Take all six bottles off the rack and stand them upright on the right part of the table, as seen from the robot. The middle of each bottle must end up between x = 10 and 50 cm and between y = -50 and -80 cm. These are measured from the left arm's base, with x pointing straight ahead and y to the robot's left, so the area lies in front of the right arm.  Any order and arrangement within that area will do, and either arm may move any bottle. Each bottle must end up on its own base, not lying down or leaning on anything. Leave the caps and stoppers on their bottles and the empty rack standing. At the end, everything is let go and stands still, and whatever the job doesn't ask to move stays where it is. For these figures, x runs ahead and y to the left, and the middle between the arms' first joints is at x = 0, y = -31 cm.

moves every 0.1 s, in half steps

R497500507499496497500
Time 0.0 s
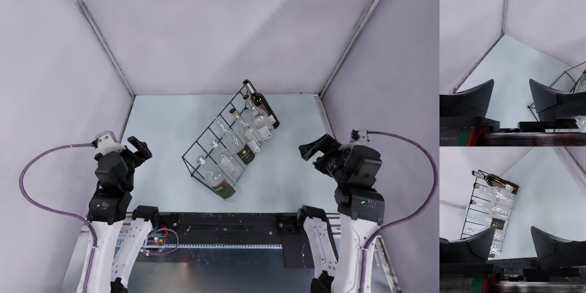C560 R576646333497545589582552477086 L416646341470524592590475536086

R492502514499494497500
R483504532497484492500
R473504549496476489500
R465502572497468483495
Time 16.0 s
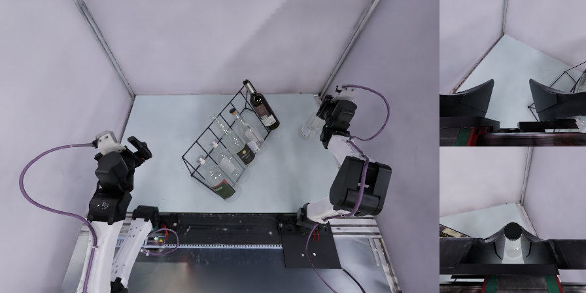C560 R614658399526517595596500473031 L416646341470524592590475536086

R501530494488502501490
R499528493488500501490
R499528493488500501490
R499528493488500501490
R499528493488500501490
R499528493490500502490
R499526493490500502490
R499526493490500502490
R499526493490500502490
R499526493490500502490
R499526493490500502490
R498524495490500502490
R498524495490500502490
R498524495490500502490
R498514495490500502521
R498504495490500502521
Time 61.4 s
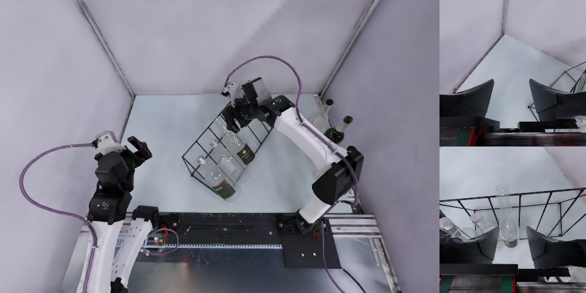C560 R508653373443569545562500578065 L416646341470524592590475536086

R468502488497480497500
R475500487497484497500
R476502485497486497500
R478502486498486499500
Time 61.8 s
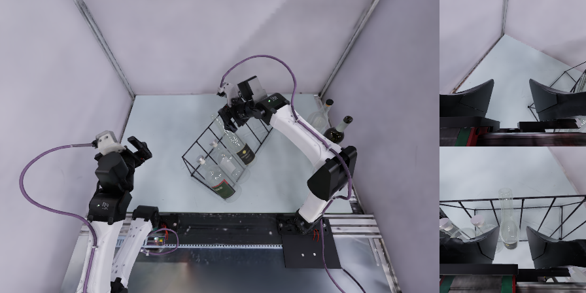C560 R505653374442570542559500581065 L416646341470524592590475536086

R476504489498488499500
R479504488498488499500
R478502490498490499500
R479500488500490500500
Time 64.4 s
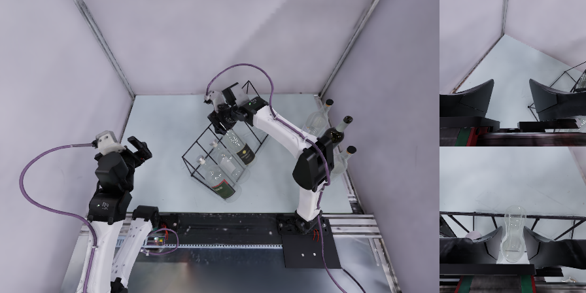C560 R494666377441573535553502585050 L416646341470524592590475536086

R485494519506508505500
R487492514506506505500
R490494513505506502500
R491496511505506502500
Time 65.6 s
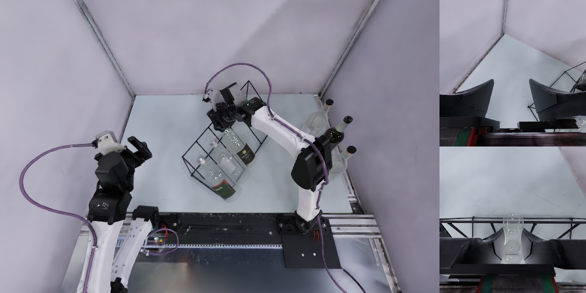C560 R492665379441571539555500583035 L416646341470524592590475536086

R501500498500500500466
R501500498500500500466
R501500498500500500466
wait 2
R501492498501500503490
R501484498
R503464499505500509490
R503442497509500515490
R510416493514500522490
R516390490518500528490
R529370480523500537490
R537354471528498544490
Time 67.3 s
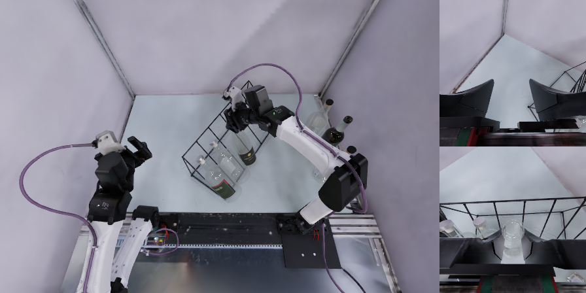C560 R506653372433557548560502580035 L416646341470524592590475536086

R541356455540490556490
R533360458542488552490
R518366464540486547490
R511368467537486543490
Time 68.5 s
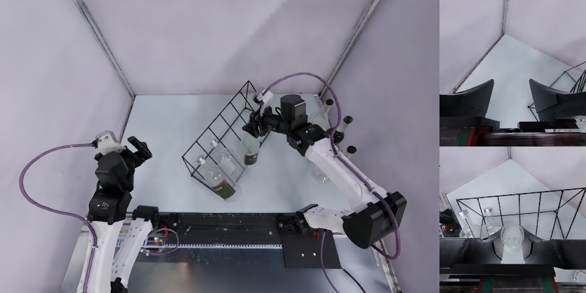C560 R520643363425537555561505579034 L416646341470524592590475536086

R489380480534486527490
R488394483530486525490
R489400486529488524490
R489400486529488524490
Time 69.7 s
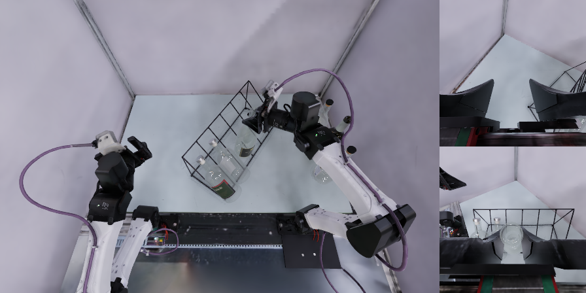C560 R518629361418520553555503584034 L416646341470524592590475536086

R501498507
R501504507
R501506507
R501506507
R510506507500506496490
R518506508500508496490
R540508509499516493490
R561510510497524492490
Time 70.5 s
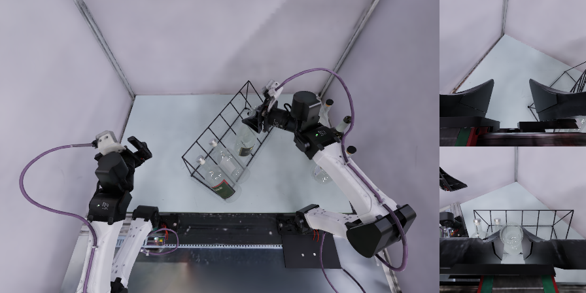C560 R518628361418520553554502584034 L416646341470524592590475536086

R586512509496534489490
R607512507494540489490
R614518506494546489490
R615530509491546487490
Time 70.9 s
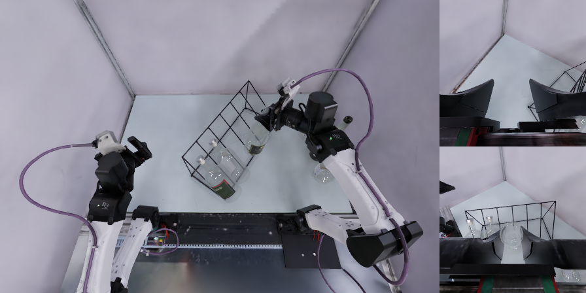C560 R532625362428520566568501574034 L416646341470524592590475536086

R612544516488550488490
R610560520485554489490
R611570527485558489490
R611576527484560491490
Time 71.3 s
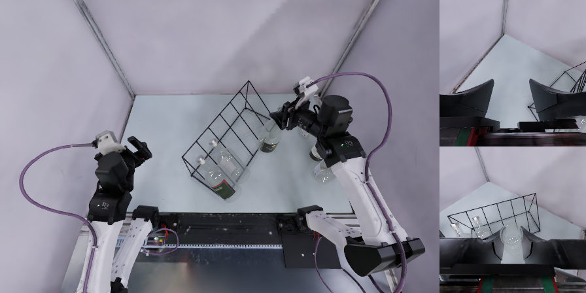C560 R546625364444521580582501557034 L416646341470524592590475536086

R615574528484562493490
R616570529485564493490
R619566528487566494490
R617562527490566493490
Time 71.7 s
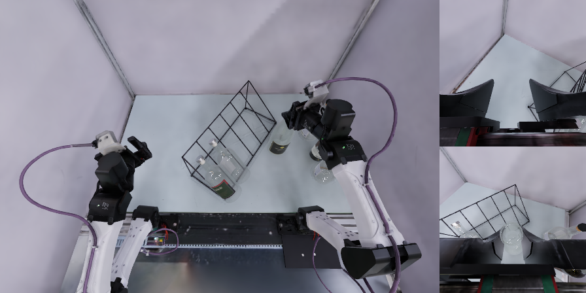C560 R559631368466526591594502534034 L416646341470524592590475536086

R620558526492566494490
R620552526494564495490
R617548527496560494490
R611548527496554494490
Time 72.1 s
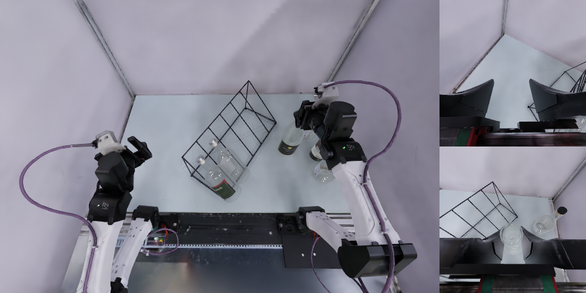C560 R572635370490528595599503510034 L416646341470524592590475536086

R595554524496542494490
R585562521494530495490
R568566516492522494490
R556566512492516494490
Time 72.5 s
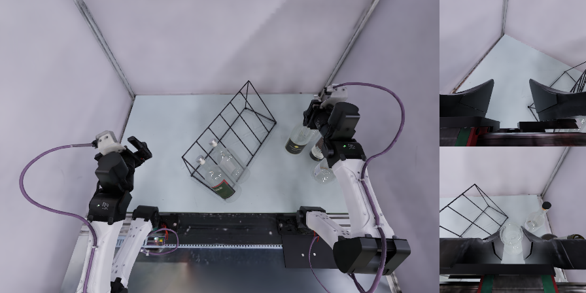C560 R583639373503528596600503496034 L416646341470524592590475536086

R538564509494510493490
R525564507494506493490
R520556505494504493490
R518552504494504493490
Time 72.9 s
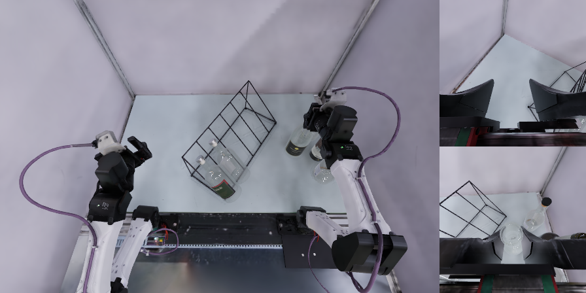C560 R584643373503529596600503496034 L416646341470524592590475536086

R519550502496506494490
R519552502496506494490
R520556500494508493490
R521554498494508493490
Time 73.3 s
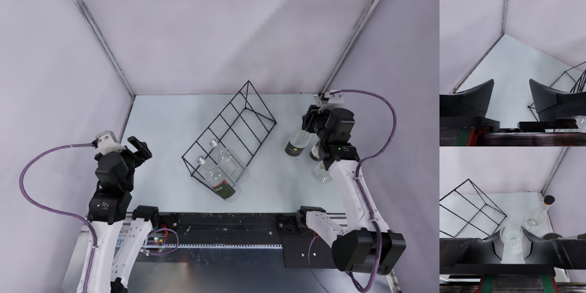C560 R584646374503529596600503496034 L416646341470524592590475536086

R521548498495508491490
R522542499497508492490
R523540497497508492490
R523536497497508492490
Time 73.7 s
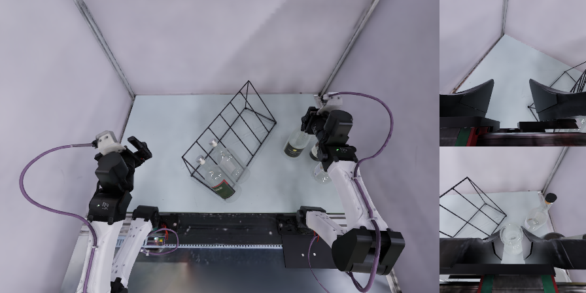C560 R584648374503529596600503496034 L416646341470524592590475536086

R523534497494508493490
R521532497494508493490
R521532497494508493490
R520530496494506493490
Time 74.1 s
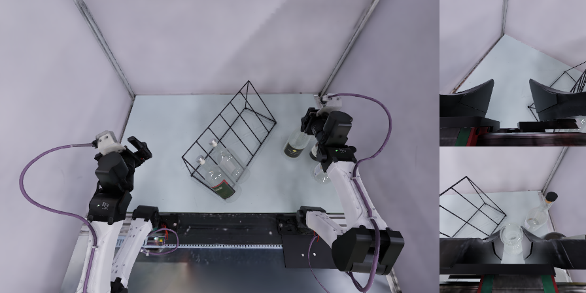C560 R584650374503529596600503496034 L416646341470524592590475536086

R517524497494506493490
R513512500496504494490
R508512497495504496490
R505512498
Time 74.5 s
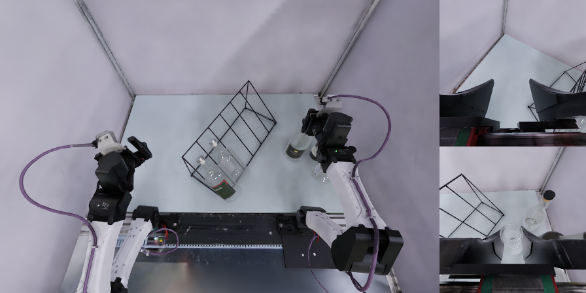C560 R586651374505529596600501494034 L416646341470524592590475536086

R503512497
R501512498
R501512498
R499508497496500500518
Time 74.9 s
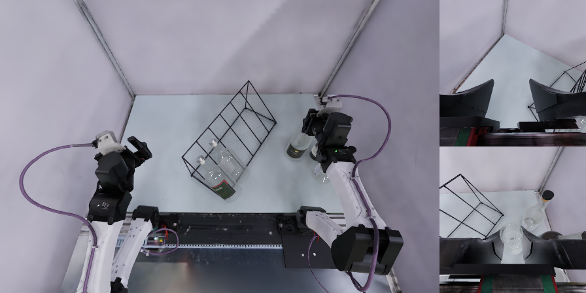C560 R586651374506529596600500494034 L416646341470524592590475536086

R501504498496500500518
R499504497496500500534
R497520492488500503519
R495534487483498503512
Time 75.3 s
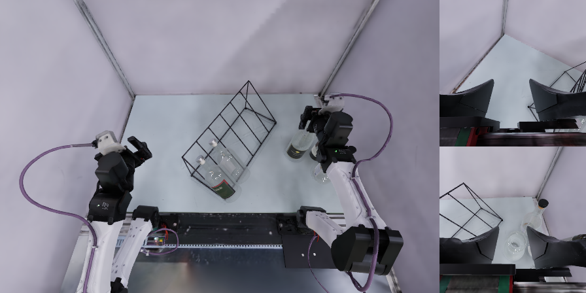C560 R587646376507521597600499493067 L416646341470524592590475536086

R494538484480498504500
R494542484478498505500
R492544483478498505500
R493544477476498504500
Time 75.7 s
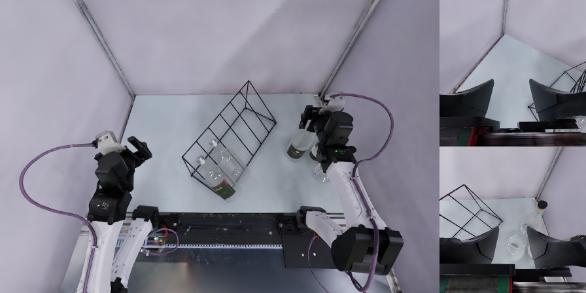C560 R587645376507521598600499493067 L416646341470524592590475536086

R492542470475498506500
R492532450475498506500
R491522434475498506500
R485516418473496505500
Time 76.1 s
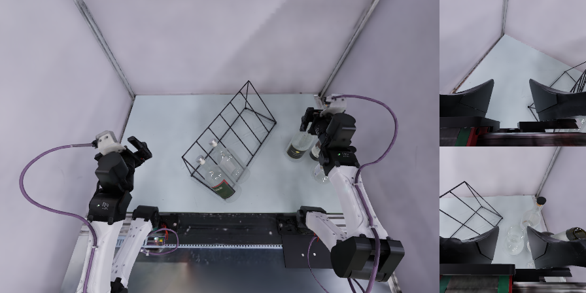C560 R587644371507523597600499493067 L416646341470524592590475536086

R479520411469494506500
R462536419464488506500
R447554429459482503500
R423570447456474504500
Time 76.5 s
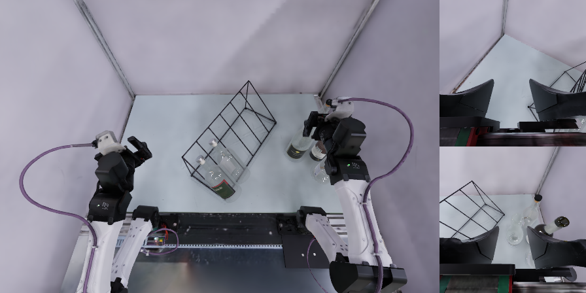C560 R583638361504525597600499496067 L416646341470524592590475536086

R405578457455466502500
R400576463458464501500
R403572467459466499500
R405566467461466498500
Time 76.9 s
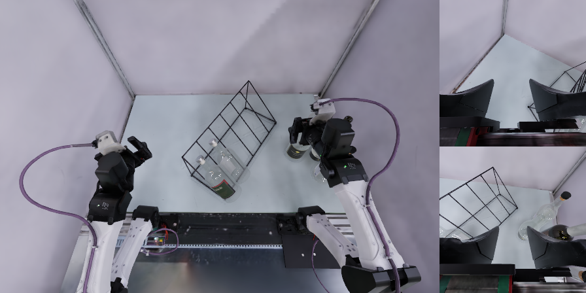C560 R568641358485533593599499516067 L416646341470524592590475536086

R407562468462468496500
R411566468463468494500
R412566466462468491500
R413562465465470490500
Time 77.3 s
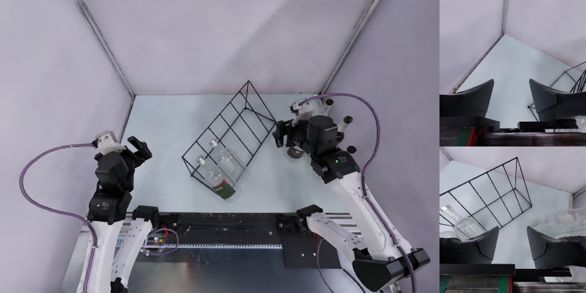C560 R552645357469541586594499534067 L416646341470524592590475536086

R412560466466468489500
R413558465466468487500
R417556464468470488500
R416554464469468486500
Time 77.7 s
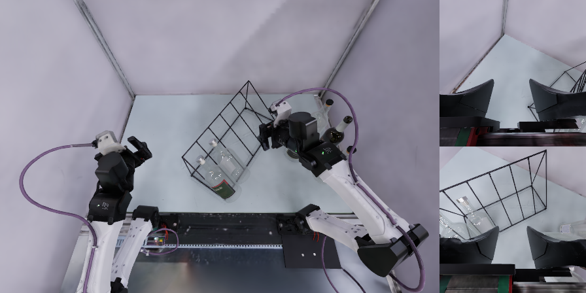C560 R537648356457549576587498550067 L416646341470524592590475536086

R416556462470468484500
R415556461469466481495
R415556459469464481495
R418554458472464480500
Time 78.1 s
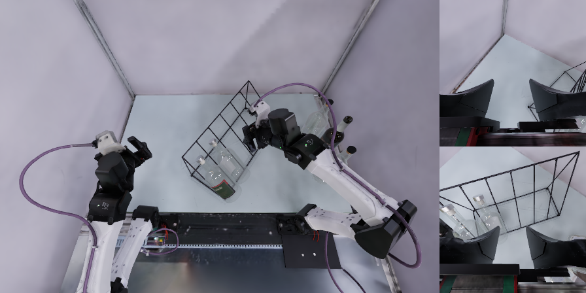C560 R525650355449554567579499561064 L416646341470524592590475536086

R419556456472462479500
R422556453472462479500
R430554455475464478500
R449552457476470480500
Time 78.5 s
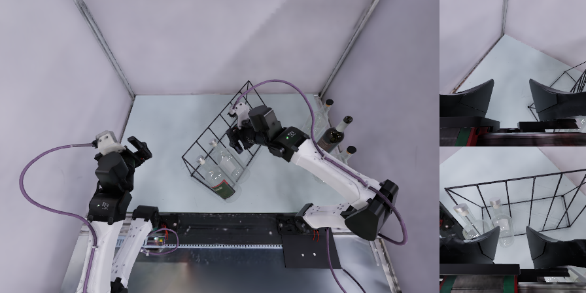C560 R509652353441560554567498574063 L416646341470524592590475536086

R464550459478476481500
R472550461480480482500
R477548463480482482500
R482550463480482482500
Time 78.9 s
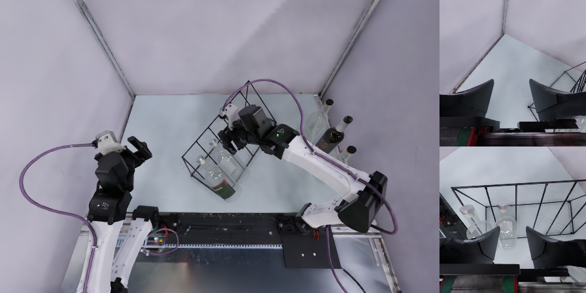C560 R503654353439562549562498579063 L416646341470524592590475536086

R492546465482486483500
R495548467481488485500
R495548467481490485500
R493550468481490485500
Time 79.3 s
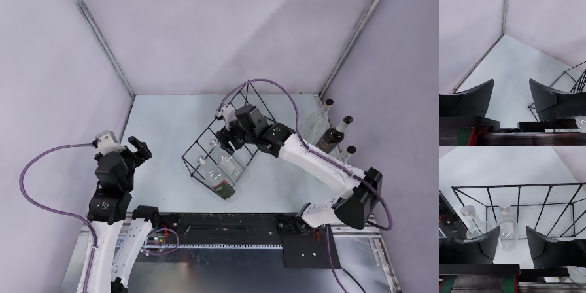C560 R501655353439563547560498580063 L416646341470524592590475536086

R494548469482490485500
R497546468482490485500
R500542471483492488500
R500540471483492488500
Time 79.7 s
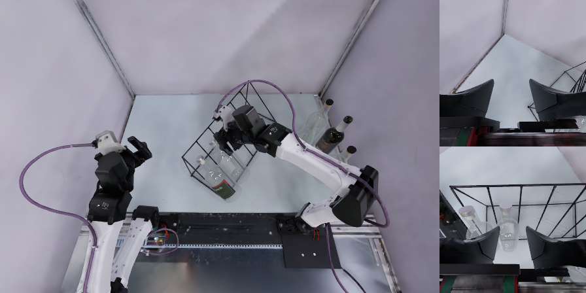C560 R500657353439565546559498581063 L416646341470524592590475536086

R501538470483492488500
R503536470485492489500
R503534470485492489500
R503534470485492489500
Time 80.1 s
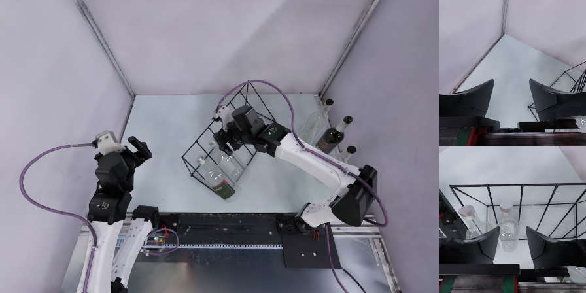C560 R499658352439565545558498581063 L416646341470524592590475536086

R504534473485494489500
R506528477487496490500
R509518484491498491500
R509508491495500496500
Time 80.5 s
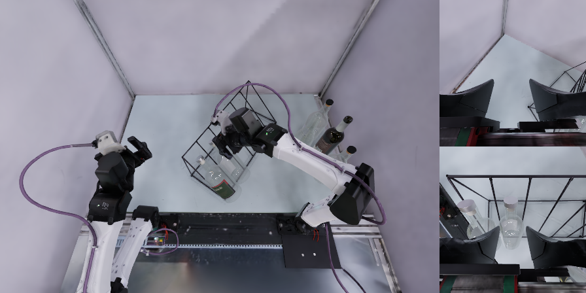C560 R500661349441570540556500583063 L416646341470524592590475536086

R504502495
hold
hold
hold
R490508507502502501494
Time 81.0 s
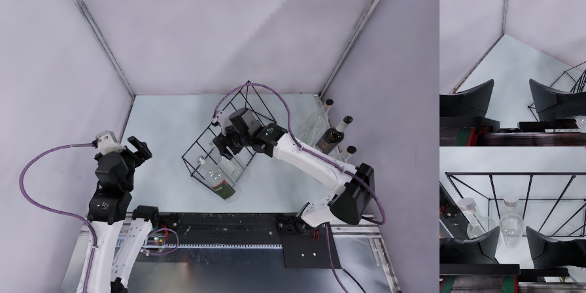C560 R500662349441571539556501583063 L416646341470524592590475536086

R481516509502502501494
R463532518502504501490
R449548529502504501493
R446552537502506501493
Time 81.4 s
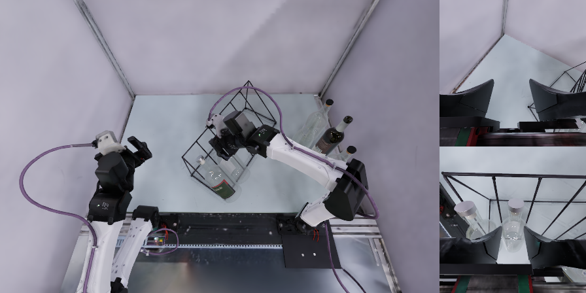C560 R495667349442573536554501584052 L416646341470524592590475536086

R450548541503508503500
R460528539506508507500
R464514534507508508500
R474500528507506510500
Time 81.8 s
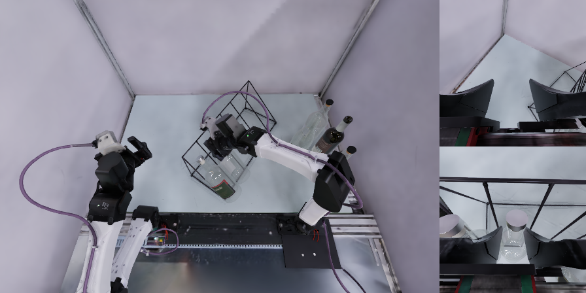C560 R490674353443573536554501584050 L416646341470524592590475536086

R481494522506506507500
R487490518506506507500
R490488517504508506500
R491492516504508506500
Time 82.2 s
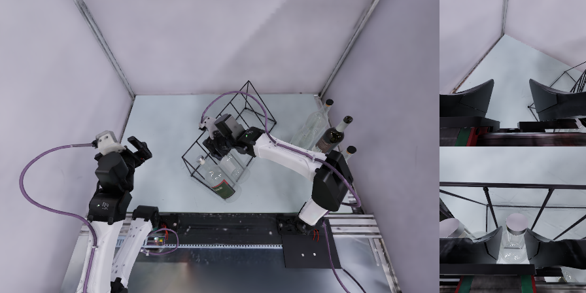C560 R489674353442572537554501584050 L416646341470524592590475536086

R493492515504506506490
R494494513503506503490
R496496509503504503493
R499500506
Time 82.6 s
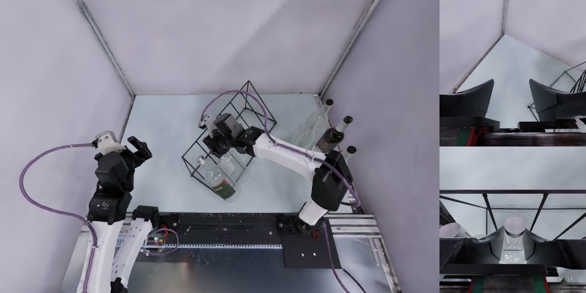C560 R488673355441571539556501583041 L416646341470524592590475536086

hold
hold
R503504499499500497460
R503506497499500497460
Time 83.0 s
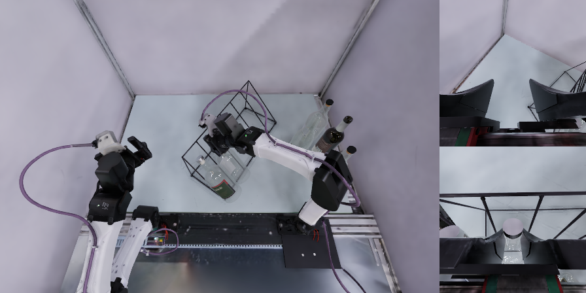C560 R488673356441570541557500582031 L416646341470524592590475536086

R504506495499498497469
R502506495498498499469
R502504495498498499469
R502506495
R503506497
R502498496
R502490496501498503490
R502468496506498507490
R501446498509498513490
R508420493514498522490
R514396489519498531490
R527378479526498538490
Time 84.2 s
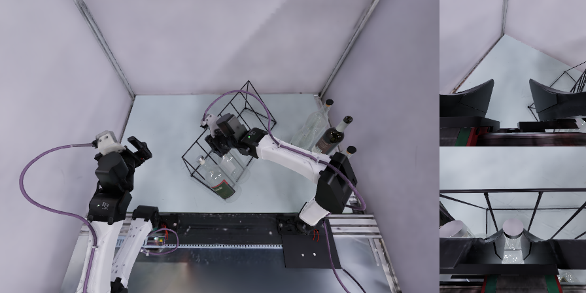C560 R490670354440568542557500582032 L416646341470524592590475536086

R535366476531500547490
R537364473537498554490
R538364474539498560490
R536366475541498560490
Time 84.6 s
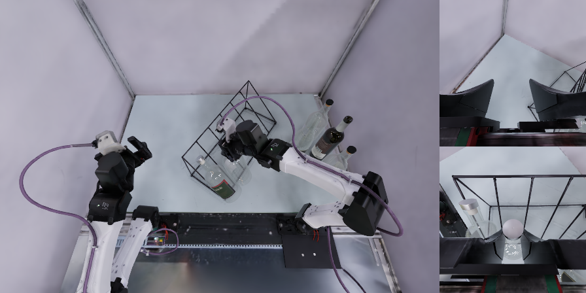C560 R500663347432556548557500582032 L416646341470524592590475536086

R530370478540498558490
R517376488535498553490
R510376493534498551490
R503376497533498548490
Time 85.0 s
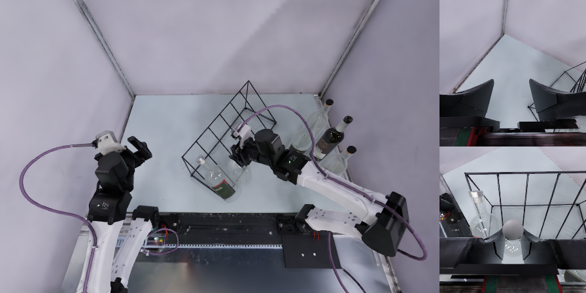C560 R507660342427546551558500582032 L416646341470524592590475536086

R501374498532498545490
R499372497532498545490
R491374505531498543490
R494370504531496543490
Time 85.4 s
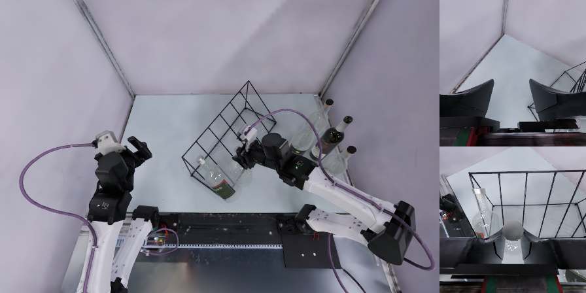C560 R510659340426542552558501582032 L416646341470524592590475536086

R497362503531496543490
R497362503530498540490
R495364502531498538490
R491376505528498535490
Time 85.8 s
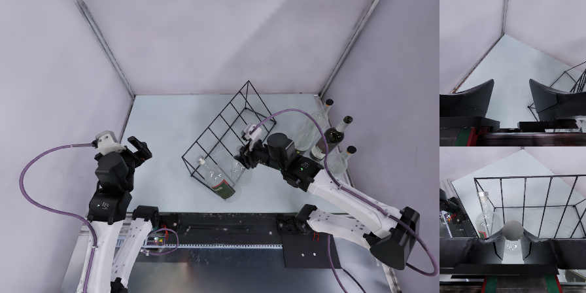C560 R511656339424539552557502582032 L416646341470524592590475536086

R490384508527498532490
R489386510527498532490
R487384509529498533490
R486382511529498533490
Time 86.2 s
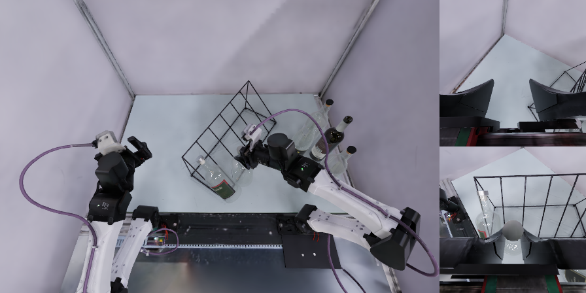C560 R511656339424539552557502582032 L416646341470524592590475536086

R486382511529498533490
R486386511529498533490
R483392512525498531490
R481404513524498529490
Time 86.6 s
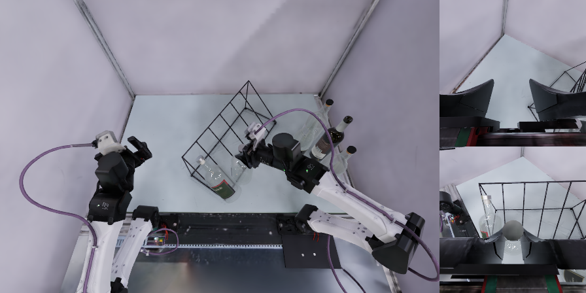C560 R512652338423534553557502582032 L416646341470524592590475536086

R480420515520500523490
R483440514518500519490
R490460513514502513490
R495476511509502509490
